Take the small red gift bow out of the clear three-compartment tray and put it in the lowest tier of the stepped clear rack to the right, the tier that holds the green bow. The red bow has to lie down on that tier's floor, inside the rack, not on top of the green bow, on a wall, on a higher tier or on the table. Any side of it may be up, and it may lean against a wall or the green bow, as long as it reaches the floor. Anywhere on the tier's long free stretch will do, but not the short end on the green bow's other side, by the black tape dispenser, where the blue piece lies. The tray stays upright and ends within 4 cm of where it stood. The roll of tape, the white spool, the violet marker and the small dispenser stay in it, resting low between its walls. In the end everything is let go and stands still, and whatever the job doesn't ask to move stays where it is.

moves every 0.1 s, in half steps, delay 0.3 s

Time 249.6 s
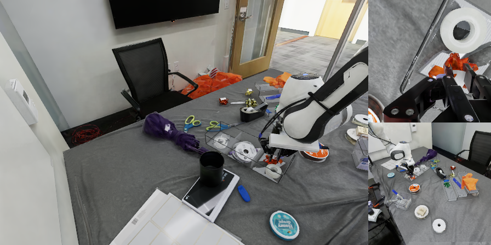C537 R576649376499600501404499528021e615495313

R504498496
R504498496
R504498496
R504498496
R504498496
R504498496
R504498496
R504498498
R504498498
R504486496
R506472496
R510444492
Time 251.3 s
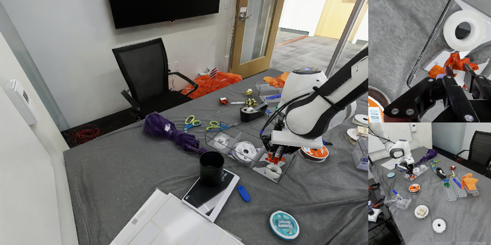C537 R577644375501600501404500527020e617492309

R535422541500498502490
R546446557500494502490
R552470571500490502490
R554486584502488500490
R553494591502486500490
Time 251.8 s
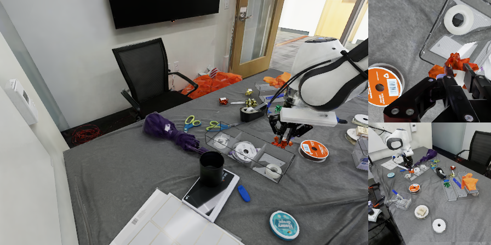C537 R581625378500600501404500527020e626484302

R549500593500486500490
R545506597500486500490
R543510599500486502490
R543512599500486502490
R541512599500486502490
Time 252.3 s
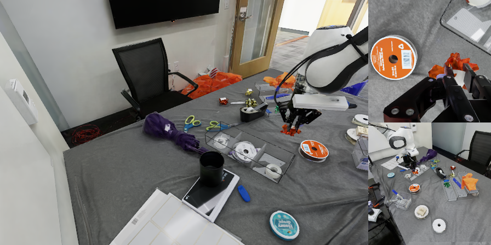C537 R592622390500600501402500522020e629484304

R539510599500486504490
R539510599500486504490
R539510599498488504490
R539512599498488504490
R539512601498488504490
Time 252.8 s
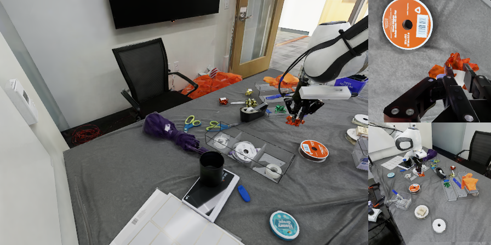C537 R603622404501600501401501515020e630487312

R539512603500488506490
R539514603500486506490
R539514603500486506490
R537516601500486506490
R535518601500488506490
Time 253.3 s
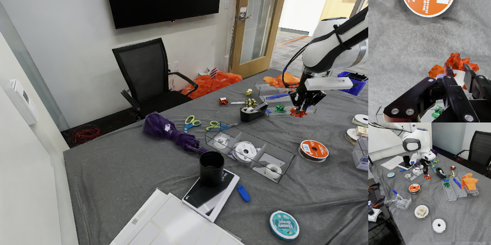C537 R615622420502600501400502508020e631493320

R535520601500488508490
R535520603500488508490
R535522603500486508490
R535522605500486508490
R535524605500486508490
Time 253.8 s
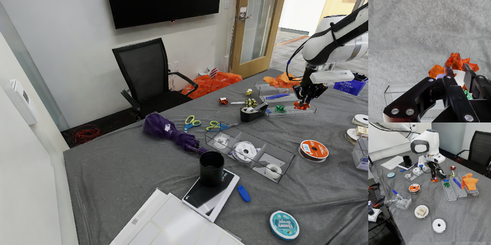C537 R624623432503600501400503502020e633500328

R533526605500486510490
R518524584500490510490
R516524580500492510490
R512524574500494510490
R512522572502494510490
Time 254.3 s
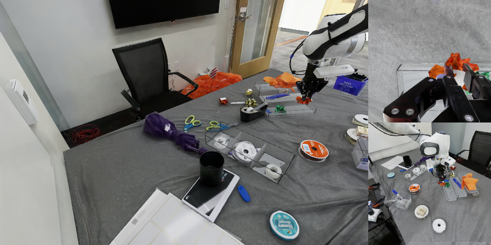C537 R634624446503600500400503495020e636509337

R506518560502496510490
R506518556502496510490
R501516550502496510490
R501516548502496510490
R501516544502498510490
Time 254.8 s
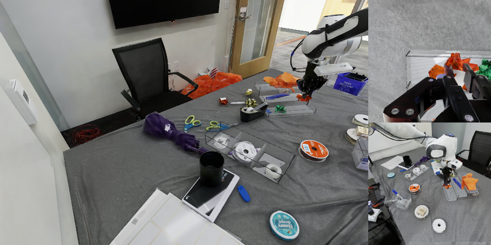C537 R639626455504600500400504493020e639518343

R501516542502498510490
R501514540502498512490
R501514540502498512490
R501514538502498512490
R497512534502496510490
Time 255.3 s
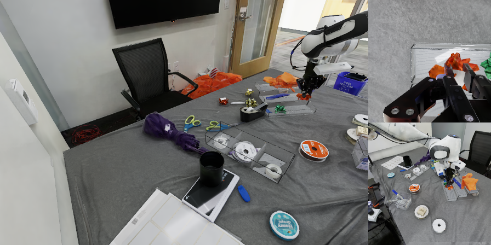C537 R642627459504600499400504493020e640524345

R493512528502496510490
R491512524504496510490
R491510522504498512490
R491510520502498512490
R493508520502498510490
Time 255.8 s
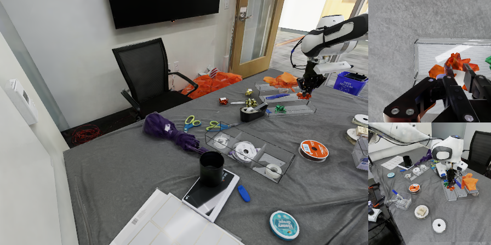C537 R643628461504600499400504492020e642527347

R495508518502498508490
R498508512502498506490
R496504506
R496500502
R496498500
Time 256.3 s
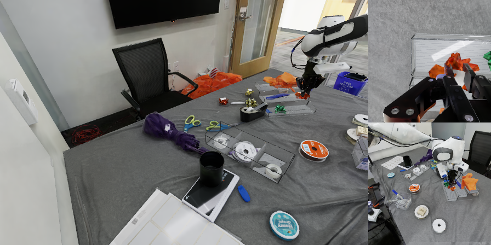C537 R642629464500600500400500491020e643530348

R498498498
hold
hold
hold
hold
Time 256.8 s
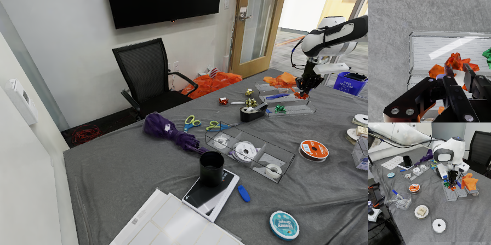C537 R642629464499600501400499491020e643531349

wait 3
R500522496
R500546498500502498490
R500544500
R498554504
R498552510
R496550512
R496544514
R494538516506502502490
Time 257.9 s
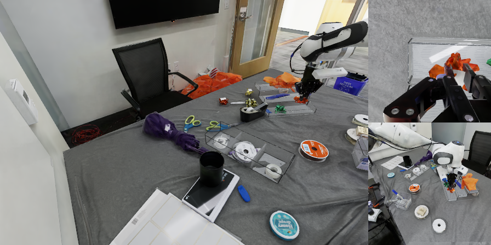C537 R642635462499600499400499491020e643533349

R494530516506504502490
R495524518506502502490
R495522518
R495522518
R495524520
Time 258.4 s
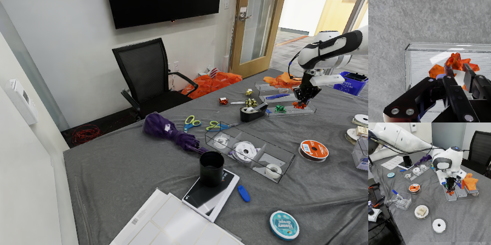C537 R642643462500600498400499491020e643536350

R495520520
R495514520
R495510520506502502490
R495506520506502502490
R497504520506502502490
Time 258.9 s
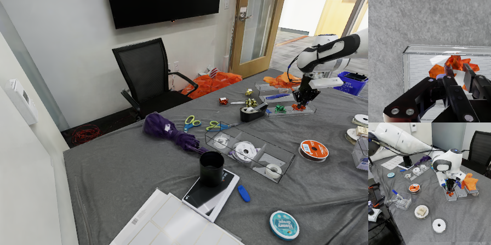C537 R642646461500600498400500491020e643538350

R497504520
R496504516
R498506510
R500504506
hold
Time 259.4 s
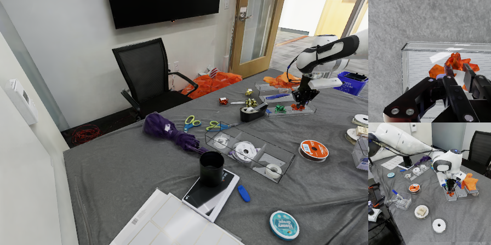C537 R642646463499600500400499491020e643539350

hold
hold
hold
hold
R500498498498500498540
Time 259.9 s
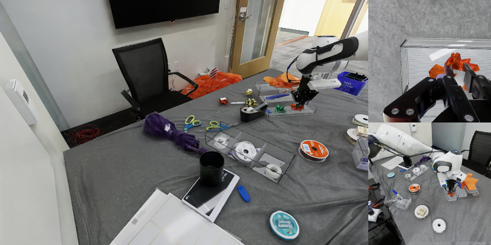C537 R642647464499600501400499492020e643541351

R500498498498500498540
R500498496498500498540
R502500496498500498540
R502500494498500498540
R502500494498500498532
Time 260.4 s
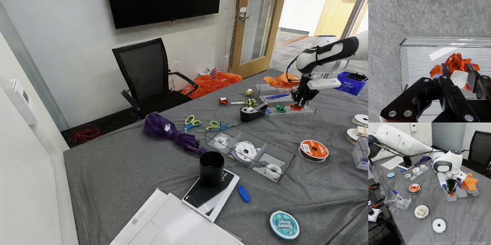C537 R642646465499600502400499492038e643541351

R502494496498500498522
R502488496498500498513
R502466496
R502446496
R502418494
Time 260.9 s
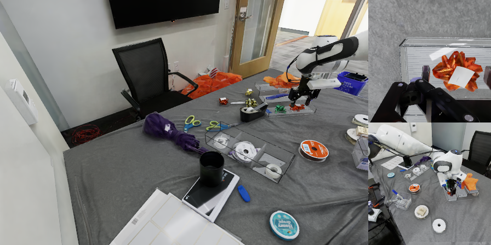C537 R642647464499600501400499493078e643540351

R504398492
R506388488
R508390486
R511422482
R511456480
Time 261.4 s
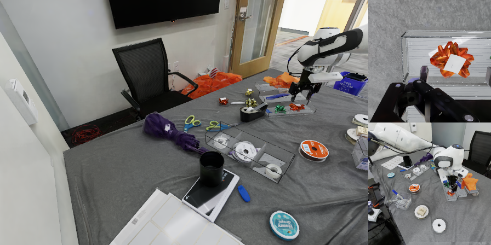C537 R641637466498600502400498493079e644537350

R513484478496500494500
R513498478496500494500
R513500480496500494500
R511496482498498494500
R510492484
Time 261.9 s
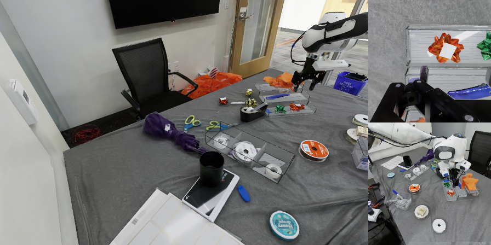C537 R640626467497600502400497493079e644531349

R506490488
R502492494
R500496498
hold
R500504504
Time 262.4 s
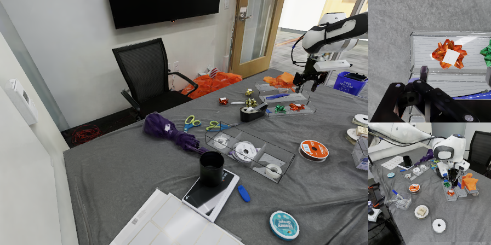C537 R642626464499600500400499492079e643529348

R500506508
R500504508
R500502508
R500502506
R500502504
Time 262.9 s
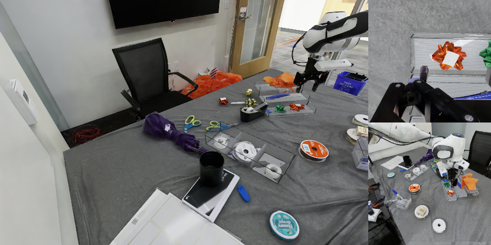C537 R642625463499600500400499492079e643528347

R500504504
R500504504
R500504504
R500504504
R500504504
R500502504
R500502504
hold
R498500504
hold
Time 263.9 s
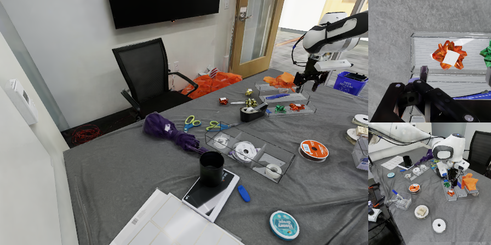C537 R642625464499600501400500492079e643528347

hold
hold
hold
hold
hold
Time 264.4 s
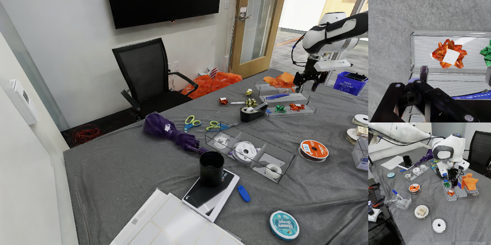C537 R642625464500600501400500492079e643528348

done
